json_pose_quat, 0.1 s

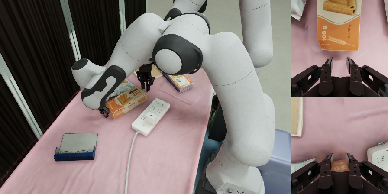R 495 -100 44, -11 22 -97, -89 42 20, 32. L 613 168 46, -8 -15 -99, -91 41 1, 32. Camera 148 724 827, 28 -66 -69, -92 -39 0
{"right": {"position": [0.495, -0.100, 0.044], "rotation": [0.014, -0.526, 0.841, 0.125], "gripper": 0.032}, "left": {"position": [0.613, 0.168, 0.046], "rotation": [0.075, 0.543, -0.835, 0.040], "gripper": 0.032}}

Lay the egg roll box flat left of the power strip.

{"right": {"position": [0.501, -0.095, 0.038], "rotation": [0.015, -0.529, 0.838, 0.135]}, "left": {"position": [0.615, 0.165, 0.041], "rotation": [0.073, 0.538, -0.838, 0.047]}}
